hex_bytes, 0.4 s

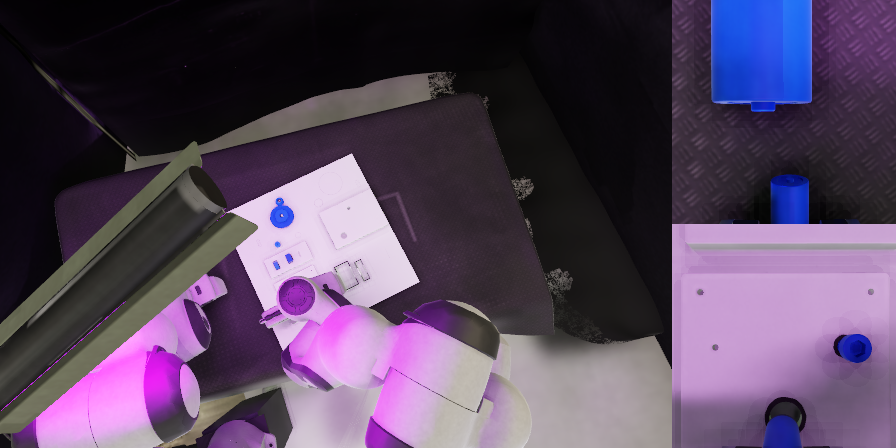R -70 1199 60, 0 100 0, 90 0 44, 15. L -357 1242 59, 0 100 -1, 90 0 44, 24. Camera 1257, 0 98 21, 100 0 0

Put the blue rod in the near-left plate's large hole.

7FA80680E800800800FFF800800800800800800ACE
